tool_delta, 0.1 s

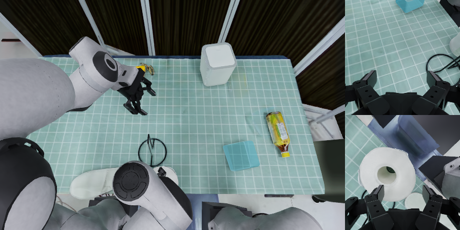R -71 692 9, 1 100 -2, -72 -1 -69, 66. L -89 693 325, 57 80 -21, -34 0 -94, 85. Camera 862, 1 93 37, 100 -1 0

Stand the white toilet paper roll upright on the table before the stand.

R508491450501497498501 L500500500500500500500
